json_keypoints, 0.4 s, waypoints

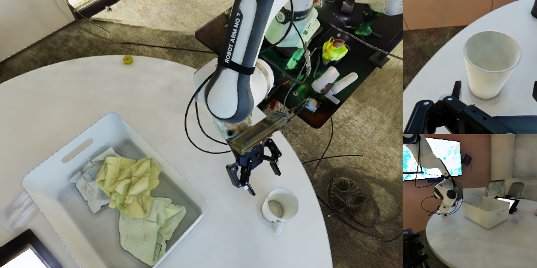R 493 347 104, 8 81 -57, 100 -10 0, 87. Camera 745 374 773, -30 -34 -89, -75 67 0
{"arm": {"points": [483.3, 249.2, 173.2, 439.4, 352.2, 104.2, 546.3, 341.7, 104.1]}}

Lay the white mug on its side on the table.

{"arm": {"points": [486.4, 287.0, 155.2, 442.2, 389.9, 86.2, 549.4, 379.5, 86.1]}}
